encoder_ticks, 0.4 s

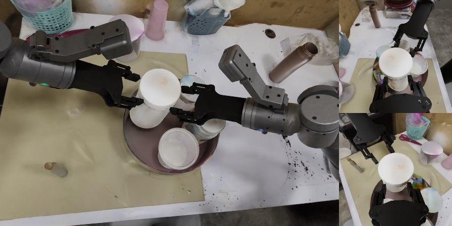R joints 37 32 -43 -130 75 67 -23, 360 59 271, 42 71 -57, 86 -51 0, 53. L joints -51 75 47 -106 -51 23 -66, 381 157 280, 7 -83 -56, -100 -8 -1, 49. Camera 161 197 695, 36 -23 -90, -10 -97 21
2465,2414,1559,564,2896,2815,1786,53,1470,2901,2588,847,1468,2311,1295,49

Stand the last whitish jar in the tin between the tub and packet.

2447,2489,1424,580,2777,2646,1861,49,1555,2902,2637,849,1489,2203,1347,47
